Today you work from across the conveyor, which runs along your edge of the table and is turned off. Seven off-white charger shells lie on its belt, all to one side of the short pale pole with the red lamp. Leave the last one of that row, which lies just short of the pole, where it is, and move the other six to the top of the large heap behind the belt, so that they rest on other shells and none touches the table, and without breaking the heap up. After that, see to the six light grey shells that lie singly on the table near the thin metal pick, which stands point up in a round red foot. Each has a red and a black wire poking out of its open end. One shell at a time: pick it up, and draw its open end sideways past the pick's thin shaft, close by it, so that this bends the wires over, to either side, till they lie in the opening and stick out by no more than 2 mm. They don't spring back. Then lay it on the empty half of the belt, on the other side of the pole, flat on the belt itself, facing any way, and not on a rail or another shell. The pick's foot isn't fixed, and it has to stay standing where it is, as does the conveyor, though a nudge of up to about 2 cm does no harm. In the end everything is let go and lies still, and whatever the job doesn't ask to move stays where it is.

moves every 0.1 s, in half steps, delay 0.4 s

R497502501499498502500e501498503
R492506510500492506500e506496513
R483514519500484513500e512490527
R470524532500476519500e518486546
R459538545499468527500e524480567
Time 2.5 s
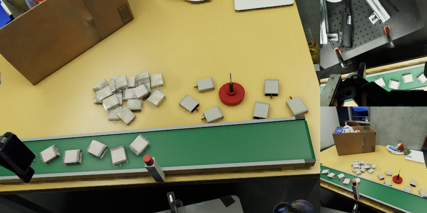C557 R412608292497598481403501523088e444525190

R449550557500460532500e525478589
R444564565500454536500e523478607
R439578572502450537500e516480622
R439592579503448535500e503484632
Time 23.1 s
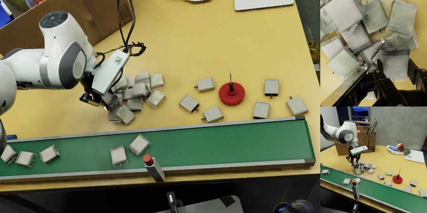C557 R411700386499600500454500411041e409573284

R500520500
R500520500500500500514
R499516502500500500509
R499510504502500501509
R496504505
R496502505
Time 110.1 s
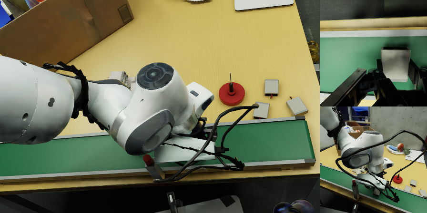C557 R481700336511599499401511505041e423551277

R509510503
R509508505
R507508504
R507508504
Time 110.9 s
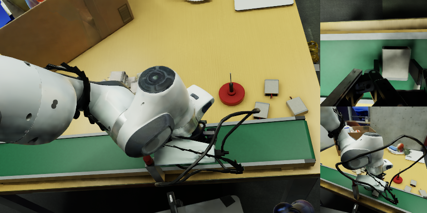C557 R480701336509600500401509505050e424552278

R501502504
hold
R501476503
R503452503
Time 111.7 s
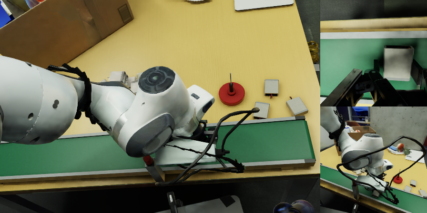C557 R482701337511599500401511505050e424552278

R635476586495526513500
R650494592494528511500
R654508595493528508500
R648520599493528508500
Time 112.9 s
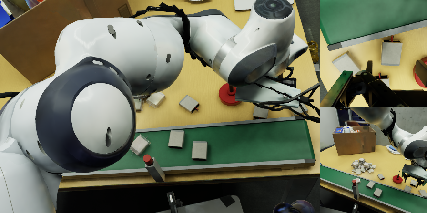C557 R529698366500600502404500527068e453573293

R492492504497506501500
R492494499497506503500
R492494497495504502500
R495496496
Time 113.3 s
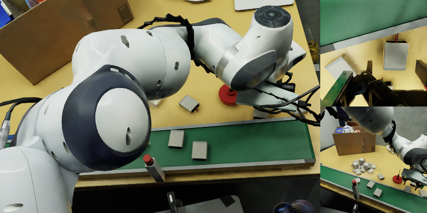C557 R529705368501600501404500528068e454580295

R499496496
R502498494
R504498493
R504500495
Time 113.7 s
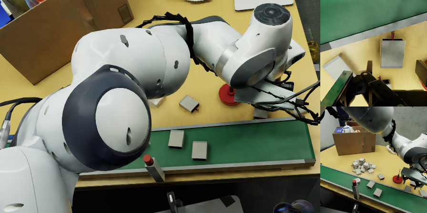C557 R528704369499600501405499530068e455580295

hold
hold
hold
hold
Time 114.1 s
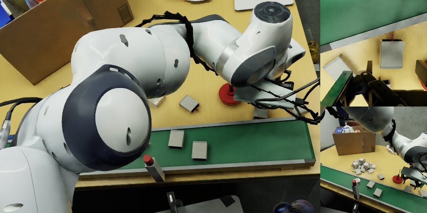C557 R528704368499600500405499531068e455580295

R496522499
R495542496
R492556497
R493562502
R497546509
R501528515507502498500
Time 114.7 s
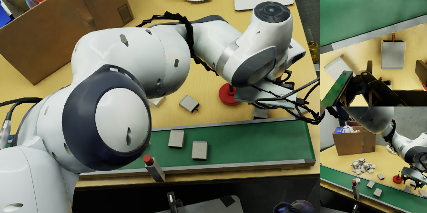C557 R528705367499600499405500530068e455581295

R503514516509502499500
R502506518510502501500
R501504517510502501500
R501504515508502501500
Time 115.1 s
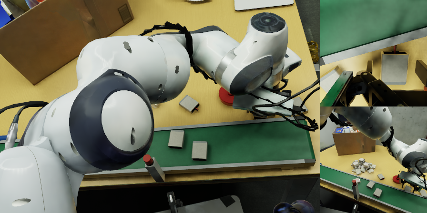C557 R527712365500600496404501529068e454584296

R501504511506500500500
R500502506
R499502504
hold
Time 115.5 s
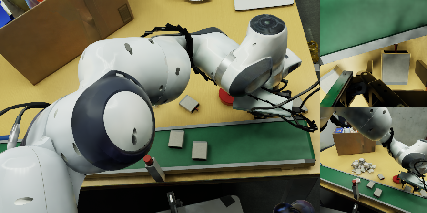C557 R527712366500600497405501530068e455585296

hold
hold
hold
hold
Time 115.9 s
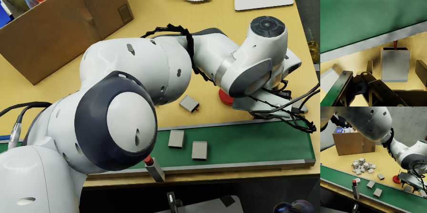C557 R527713368500600500405501531068e455585296

hold
hold
R498474499
R498450499
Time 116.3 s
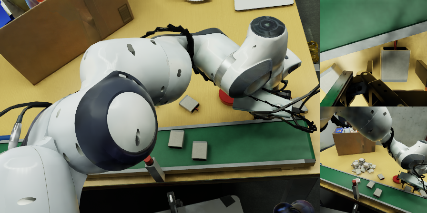C557 R527713368500600500405500530068e455585296

R500440500
R501438498
R496454488
R492472480493500502500
R489484475491500501500
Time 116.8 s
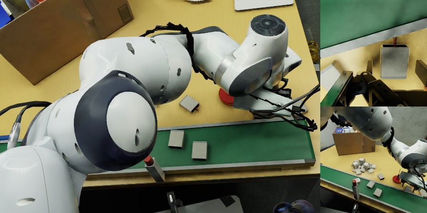C557 R528710370501600502405500530068e455584296

R490490473491500501500
R492492474492500499500
R492490474492500499500
R493490478494500500500
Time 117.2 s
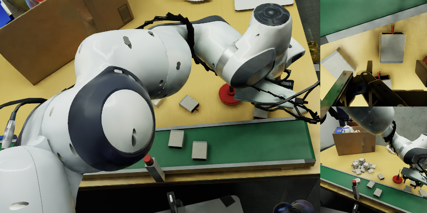C557 R529705371500600503405499531068e455581295

R494490485
R496492492
R499496497
hold
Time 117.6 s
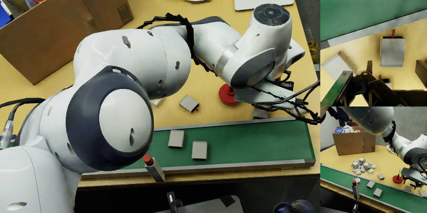C557 R528705369500600501405500530068e455581295

hold
R501504503
R501502503
R501502503
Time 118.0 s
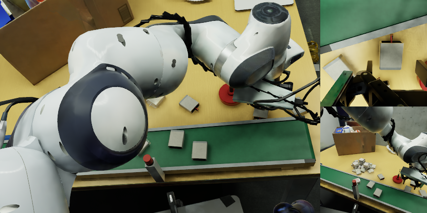C557 R527703368500600500405500530068e454579295

R501502503
R501502503
R501502503
R501502503
R501524503
R499544502
R500558500
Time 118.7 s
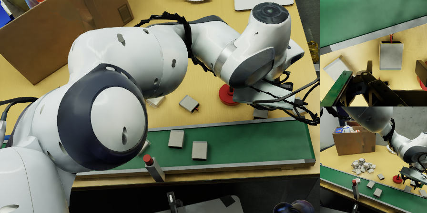C557 R527704368500600500405500531068e454580295

R501566503
R508552509
R509536516
R512520521506502500500
R511512523506502500500
R509510522506502500500
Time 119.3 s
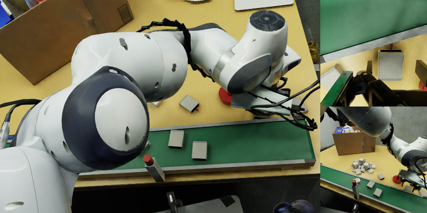C557 R526710365500600497405500530068e454582296

R509510518
R507510511
R502508505
R499504502
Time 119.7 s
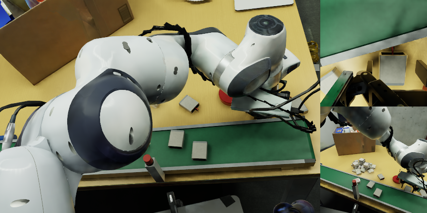C557 R527711366500600498405500530068e454584296

hold
hold
R499496497
R499498497
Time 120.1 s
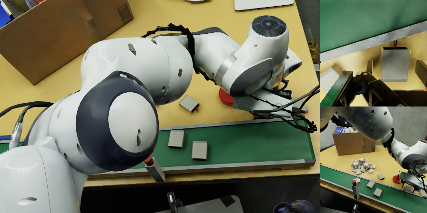C557 R528713368500600500405500531068e455585296

R499498497
R499498497
R499498496
R499498496
R499498496
R499498496500500500460
R499498496500500500460
R499498496500500500460
R499498497500500500460
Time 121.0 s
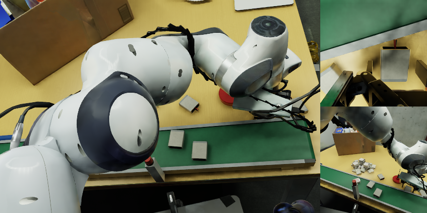C557 R527713368500600500405500531068e455586296

R499498497500500500460
R499498496500500500460
R499498497500500500460
R499498497500500500460
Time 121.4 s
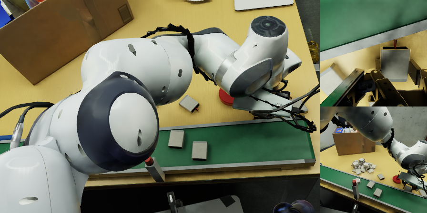C557 R527713368500600500405500531041e455586296

hold
hold
hold
hold
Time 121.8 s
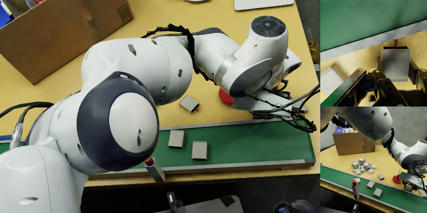C557 R528713368500600500405500531041e455586296

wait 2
R500474500
R499450502
R505414516
R507388528
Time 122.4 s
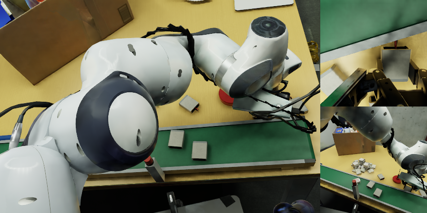C557 R527713368500600500405500531041e455585296

R520400560
R532422587
R524458610
R516492622
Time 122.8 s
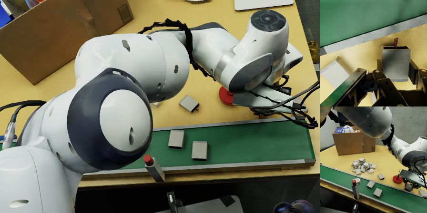C557 R529704370501600501405501531041e455582296

R468518612494502498490
R424534599492500497490
R396538574492500497490
R388530557492500497490
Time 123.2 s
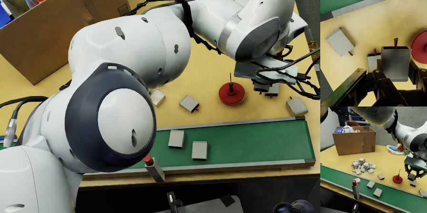C557 R530690383499600503405498531041e457582295

R409522532493502496490
R429514516493502496490
R465512503493502496490
R494512494493504496490
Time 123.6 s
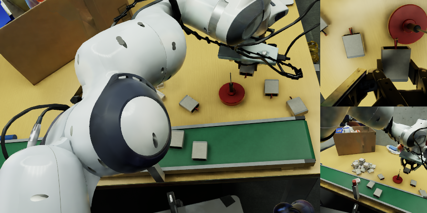C557 R517693396498600503405497530041e458589297

R510510491495504496490
R514510490495504496490
R511510491495504496490
R509508492495502496490
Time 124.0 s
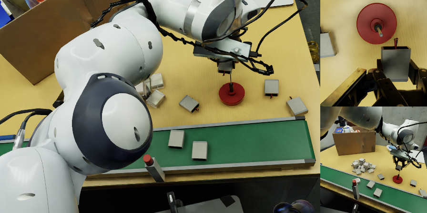C557 R506693399498600502405498530041e453590297

R508508494
R505508498
R502508501
R499506502
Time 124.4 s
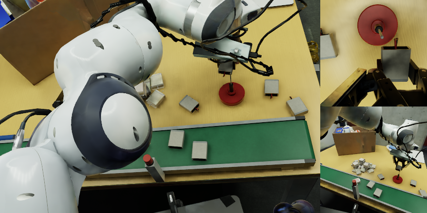C557 R507694398499600501405499531041e452590297

R499502504
R498500506
R498498506
R499498504
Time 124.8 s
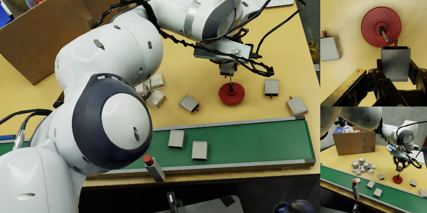C557 R508695397501600500405501531041e453590297

hold
hold
hold
hold
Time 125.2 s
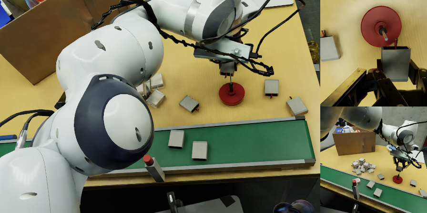C557 R508695398501600500405501531041e453591298

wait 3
R499504491500504500490
R499506483500506500490
R503506478500506500490
R507506473
R512502477
R517496481
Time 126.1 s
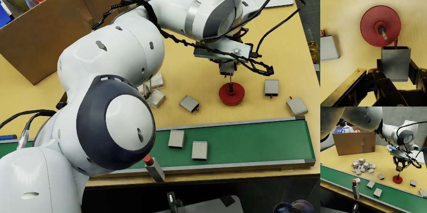C557 R508695398500600500405500532041e453591298

R521492482
R525488481
R524488479
R519488477
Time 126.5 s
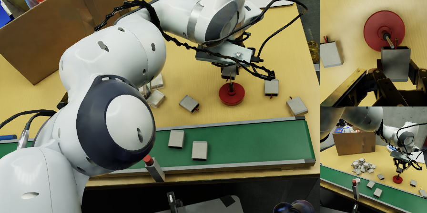C557 R510697395500600498406501533041e454591298

R512488479
R506488483
R502488488504496501490
R499488489504496501490
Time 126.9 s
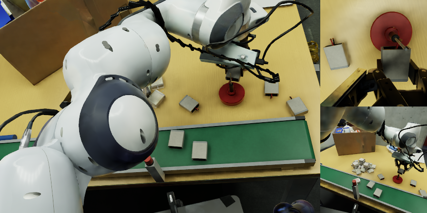C557 R513697393500600498406501535041e454591297

R499488491504496501490
R498490489
R496498486
R499506485
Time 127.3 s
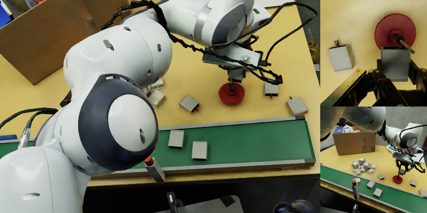C557 R514697393500600498406501535041e454589297

R503510486
R503510491
R503506497
hold
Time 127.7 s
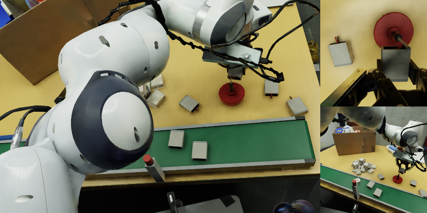C557 R513694392500600500406500533041e453587297

R503498503
R503498503
hold
hold
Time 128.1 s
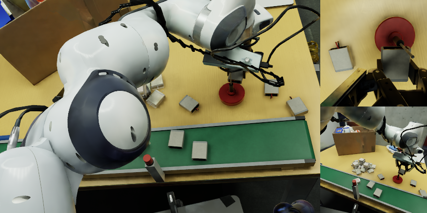C557 R513696391499600500406499534041e453587297

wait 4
R511502498
R523502493
R536504487
R548504483
R572506470
R592506460
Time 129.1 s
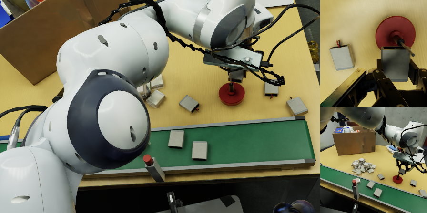C557 R514695391500600500406500534041e453587297

R582502433499494502490
R564498412499490502490
R502494384499482502490
R447484366501476503490
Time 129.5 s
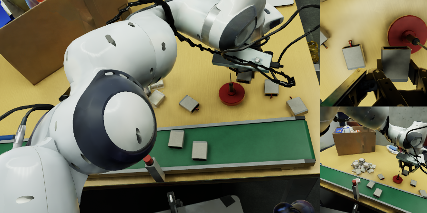C557 R521695389501600500406501535041e455586297

R385482359501470503490
R344480356501466503490
R323484357501466503490
R320488358501468504490
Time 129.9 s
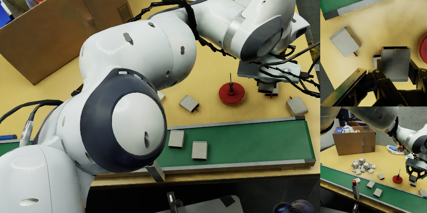C557 R532695375501600499404501528041e455580295

R349504374502476505490
R380518393503484503490
R425528428503492503490
R460536455504496501490
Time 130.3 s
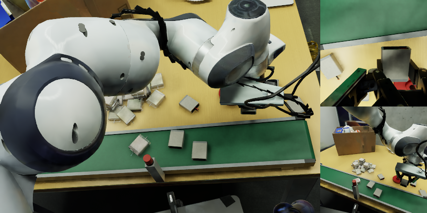C557 R511695359502600498401502512041e442565290

R484522480
R496510492
hold
hold
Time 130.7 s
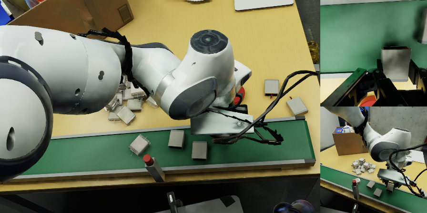C557 R496699347500600498400501506041e434558285

hold
hold
hold
R498496499
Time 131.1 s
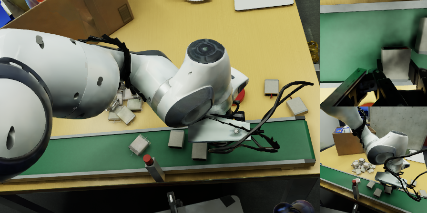C557 R496701346500600498400501506041e434558285

R496494499
R496494501
R496496501
hold
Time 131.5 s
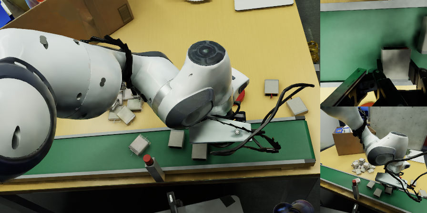C557 R497701346501600499400501505041e435557285

hold
hold
hold
hold
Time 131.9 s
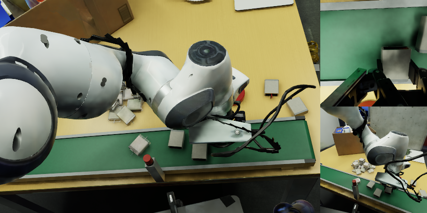C557 R496700346500600500400500505041e436556284

hold
R503512499
R503524499
R503522499500500500514
R504520499500500500509
R508514503500500500509
R508510503
R507510504
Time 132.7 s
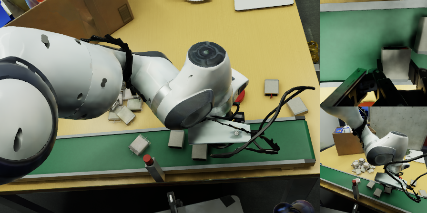C557 R495701346499600500400499505041e436556284

R505508504
R504508506
R504508506
R504506506
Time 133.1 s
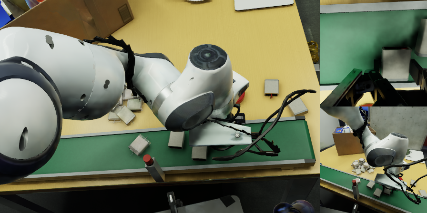C557 R495702345499600500400499505050e437557285

R504504506
R502502505
hold
hold
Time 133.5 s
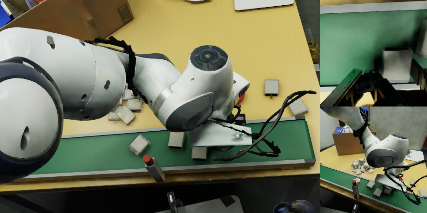C557 R496703345499600500400499505050e437557285

R502478501
R504456499
R532438511498524499518
R557424518497548501518
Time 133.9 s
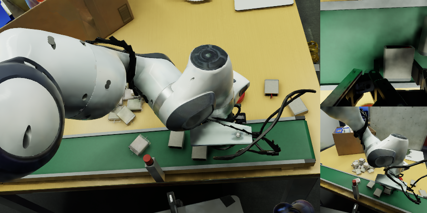C557 R496703346500600500400500505050e436558285

R579434527497586503515
R592452534497614503506
R596474535495632502500
R596496535493640502500
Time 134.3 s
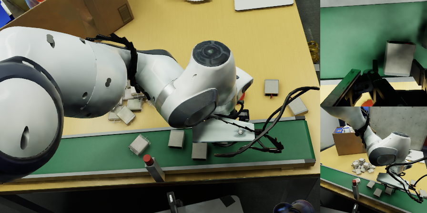C557 R501699349501600502401500513062e437558285

R591506535493642502500
R588510539494644500500
R586508540494644500500
R583504541494646500500
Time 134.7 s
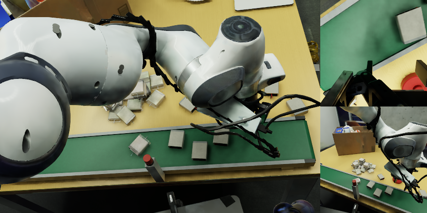C557 R515692354499600503425498567068e440561288

R583500541495646502500
R585498542495646502500
R591498544495646502500
R595498545495644502500
